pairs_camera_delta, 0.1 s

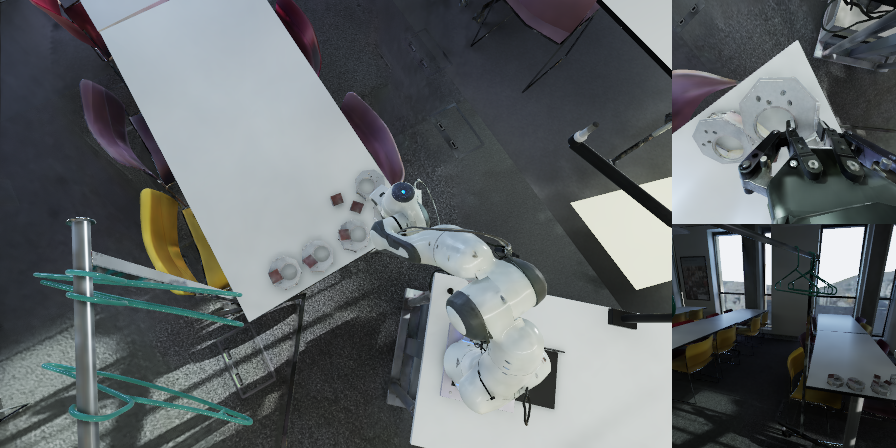R 190 -9 1437, -2 24 97, -3 97 -24, 38. Camera 1442, 0 -26 -97

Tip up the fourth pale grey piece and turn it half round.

position x=-19 y=-14 z=-5 rotation rx=-1.2 ry=+8.4 rz=+30.8 grip=-38
